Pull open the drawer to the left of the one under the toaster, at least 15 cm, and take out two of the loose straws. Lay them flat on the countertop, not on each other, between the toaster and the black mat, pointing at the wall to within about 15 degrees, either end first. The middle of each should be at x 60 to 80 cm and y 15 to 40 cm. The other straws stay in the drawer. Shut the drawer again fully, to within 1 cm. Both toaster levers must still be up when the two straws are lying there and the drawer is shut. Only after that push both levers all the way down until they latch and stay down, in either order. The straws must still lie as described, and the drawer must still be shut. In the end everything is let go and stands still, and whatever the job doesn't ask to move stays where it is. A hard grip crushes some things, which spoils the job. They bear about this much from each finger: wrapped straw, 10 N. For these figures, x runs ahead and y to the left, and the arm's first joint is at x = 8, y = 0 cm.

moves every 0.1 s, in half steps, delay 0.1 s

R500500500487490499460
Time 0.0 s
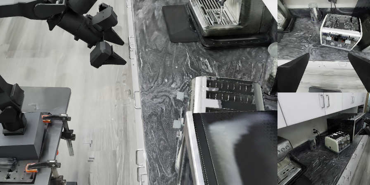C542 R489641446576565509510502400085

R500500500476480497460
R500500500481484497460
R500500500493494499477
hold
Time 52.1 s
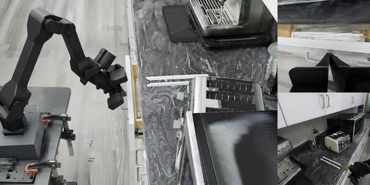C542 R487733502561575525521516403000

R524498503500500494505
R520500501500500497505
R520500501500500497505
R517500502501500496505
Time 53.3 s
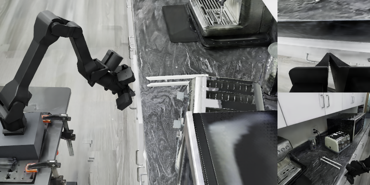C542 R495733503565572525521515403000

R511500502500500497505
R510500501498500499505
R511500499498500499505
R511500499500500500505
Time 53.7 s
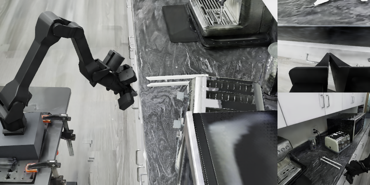C542 R497733503566571525522514403000

R507500501500500500505
R508498499500500500505
R507500501500500500505
R509500502501500498505
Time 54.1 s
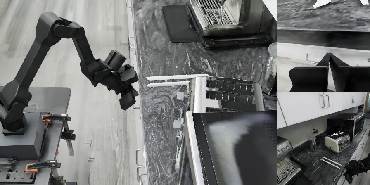C542 R498733503565571525522514403000

R506498500501500498505
R502500501500500500505
R500500500499500502505
R502500501500500500505
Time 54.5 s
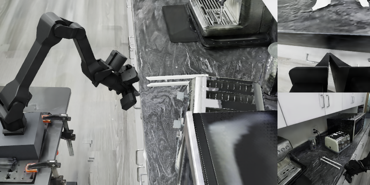C542 R499733503566571525522514403000

R502500501500500500505
R500500500500500500505
R481480497500500500505
R463462497500500500505
R468428491497506500505
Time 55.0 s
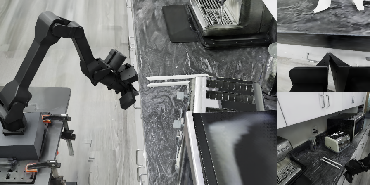C542 R496730503566571525522514403000

R481404486494512500505
R504394469496514499505
R515402455494514500505
R534418437494514500505
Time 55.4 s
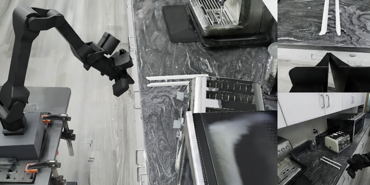C542 R495710498568572517513511402000

R543432426494514500505
R536460441494510500505
R520478467497506500505
R511486481500502500505
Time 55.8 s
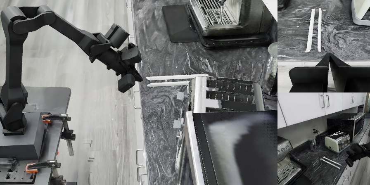C542 R502701487568572510506508400000

R513484479500502500505
R514484478497504500505
R514484478497504500505
R514486478499504502505
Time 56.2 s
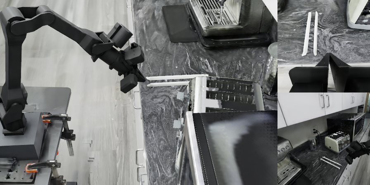C542 R504698483568572508504507400000

R511488481500502500505
R510488482500502500505
R511486481497502500505
R514484478497504500505
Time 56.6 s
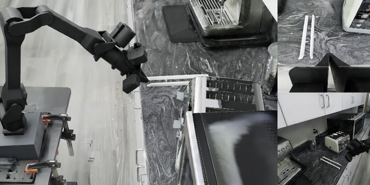C542 R507695478568573506502507400000

R514484478498504499505
R514484478500504500505
R515484476500504500505
R514484478497502500505
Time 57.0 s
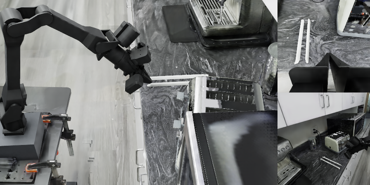C542 R510692474569572504499506400000

R510488482497502500505
R510488482499502502505
R511488481500504500505
R514486478498504499505
